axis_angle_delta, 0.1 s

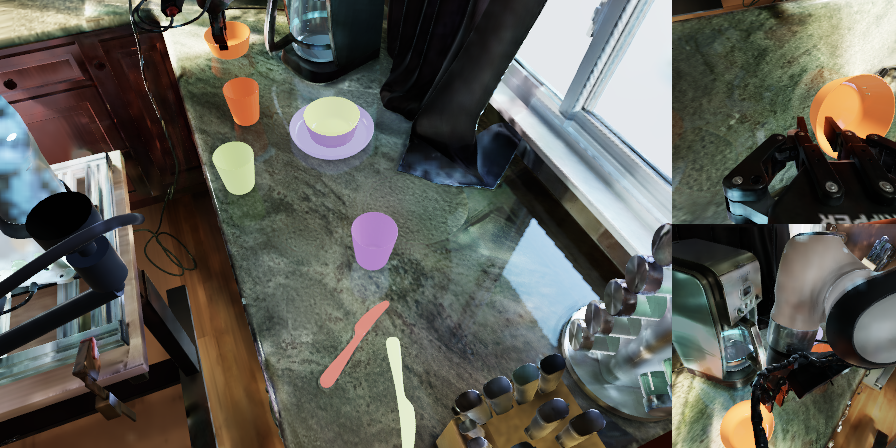R 415 389 69, 2 23 -97, 19 95 23, 27. Camera 337 -672 679, 20 57 -80, 94 -34 -1

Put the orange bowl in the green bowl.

position: 0.7 0.9 -1.4; rotation: 0.37 -0.79 -0.48 1.8; gripper: 2.7
